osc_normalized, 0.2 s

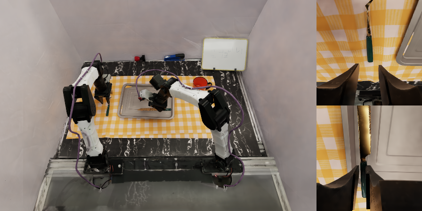R 311 16 70, 2 41 -91, 100 -5 0, 12. L 368 334 76, 2 -2 -100, -2 -100 2, 29. Camera -187 8 952, 51 1 -86, -1 -100 -2

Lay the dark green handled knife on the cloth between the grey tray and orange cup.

[-0.001, 0.000, -0.006, -0.001, 0.005, 0.000, 1.00, 0.000, -0.007, -0.003, 0.000, 0.000, 0.000, 0.35]
